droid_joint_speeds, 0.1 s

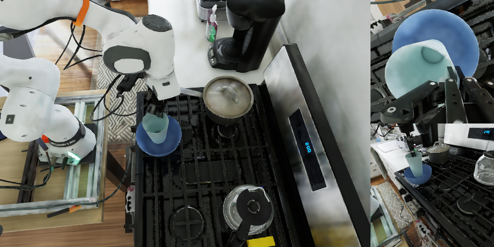R joints -6 -26 11 -157 -3 127 32, 349 2 185, -6 -14 -99, 44 89 -15, 5. Camera 395 -406 905, 5 45 -89, 100 -9 0

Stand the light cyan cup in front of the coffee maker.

[0.00, -0.08, -0.02, 0.10, 0.01, -0.17, -0.04, 1.00]
